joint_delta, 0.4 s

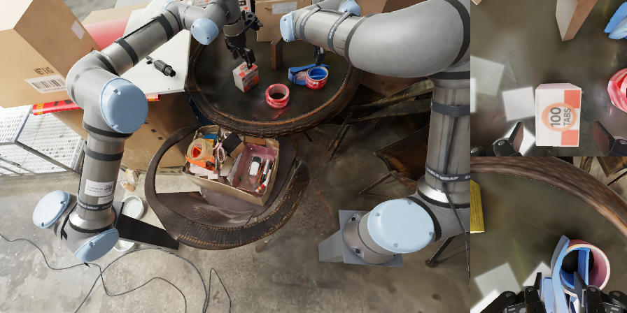R joints -68 -125 -81 -65 87 107, 697 -362 91, 0 -5 -100, -100 -7 0, 45. L joints -119 -143 -46 -77 89 16, 672 -54 122, 6 -6 -100, -71 -70 0, 88. Camera -122 -203 848, 43 18 -89, 8 -98 -16

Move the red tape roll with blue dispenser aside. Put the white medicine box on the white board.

R500496493510500497501 L498498493508501493500
